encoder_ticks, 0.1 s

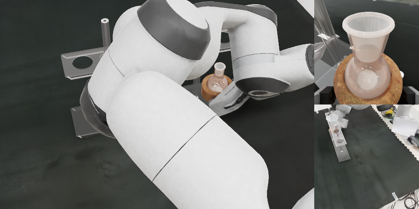R joints 26 69 -59 -115 124 106 -81, 571 -242 30, 61 31 -73, 45 -89 0, 76. Camera -169 261 896, 64 -28 -72, -40 -92 0
2344,2833,1380,743,3458,3253,1121,76

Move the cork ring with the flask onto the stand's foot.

2343,2829,1376,733,3455,3246,1114,78
